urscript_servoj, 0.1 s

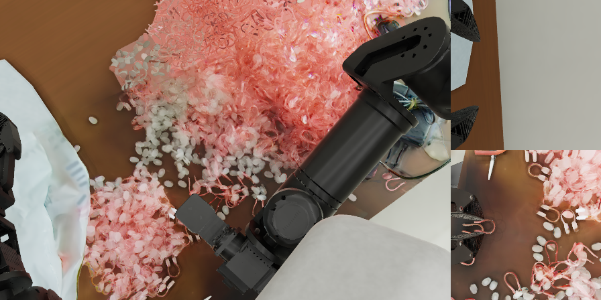R joints -59 -27 114 -115 -131 -1 -72, 176 -13 34, 0 0 -100, 22 -98 0, 18. L joints -2 9 1 -119 10 43 -5, 590 218 268, 94 -16 -29, -16 -99 2, 92. Camera 186 20 1069, 17 -12 -98, -57 -82 0
servoj([-1.0341, -0.4630, 1.9861, -2.0154, -2.2867, -0.0203, -1.2598]) # right
rq_move(206) # right
servoj([-0.0306, 0.1554, 0.0250, -2.0787, 0.1739, 0.7522, -0.0944]) # left
rq_move(0) # left

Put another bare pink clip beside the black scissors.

servoj([-0.9804, -0.4380, 1.9901, -2.0209, -2.2560, -0.1088, -1.2903]) # right
rq_move(225) # right
